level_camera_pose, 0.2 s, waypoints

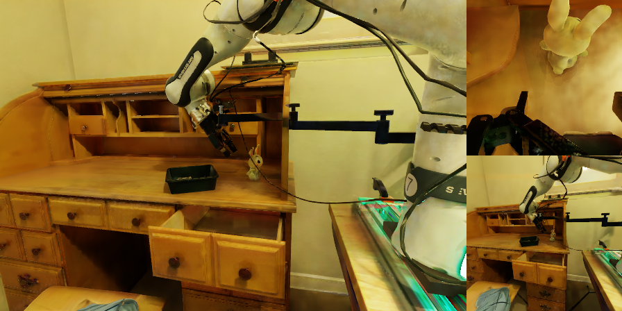R -7 169 865, 58 81 -14, -26 2 -97, 83. Camera 266, 0 20 98, 100 3 0
R498542466558581486474502403083

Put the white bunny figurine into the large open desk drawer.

R500543468559580486475502403083
